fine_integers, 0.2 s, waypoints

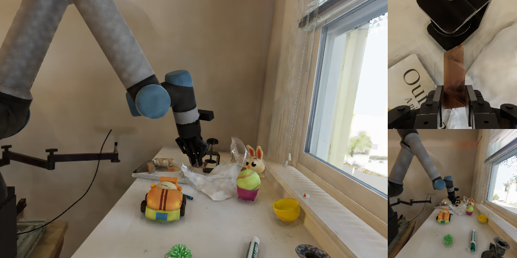R 545 195 54, 32 22 -92, 58 -81 1, 19. Camera 327 -557 267, 26 96 -13, 97 -25 9
54500,19504,5366,-28269,-9074,-5813,1897

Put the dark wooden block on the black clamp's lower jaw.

55348,20244,4666,-28147,-9044,-6035,0
